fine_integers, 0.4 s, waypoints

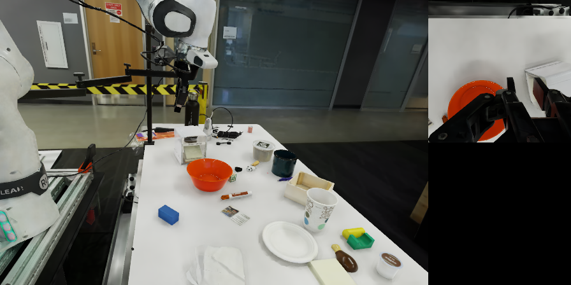R 363 291 298, -19 20 -96, -2 98 20, 24. Camera 340 -513 514, 18 90 -39, 98 -16 8
36315,29140,29805,551,-29370,-2978,2412

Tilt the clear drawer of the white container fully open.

44800,37532,17995,3237,-29734,-7002,2428
